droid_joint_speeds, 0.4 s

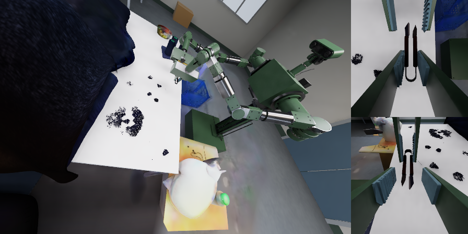R joints 164 -93 -104 -25 67 88 -78, 750 -12 86, 0 82 -57, 100 0 -1, 44. L joints -152 -102 120 -49 -47 91 53, 748 46 80, 1 -50 -87, -100 0 -1, 22. Torso joints 543. Base. Camera 938 653 495, -35 -55 -76, -90 -4 44

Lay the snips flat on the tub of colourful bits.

[0.02, -0.05, 0.00, 0.11, 0.00, -0.06, -0.06, 1.00, 0.00, 0.00, 0.00, 0.00, 0.00, -0.01, -0.01, 1.00, 0.000, 0.000, 0.000, 0.000]
